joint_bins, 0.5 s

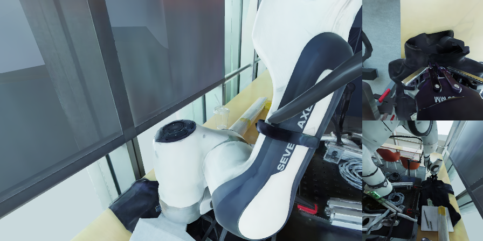R joints 36 50 1 -106 -5 157 122, 488 374 46, 2 0 -100, 99 16 2, 14. Camera 318 568 515, 56 -72 -41, -81 -58 -9

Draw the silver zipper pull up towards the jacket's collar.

133 131 128 135 129 124 131 1
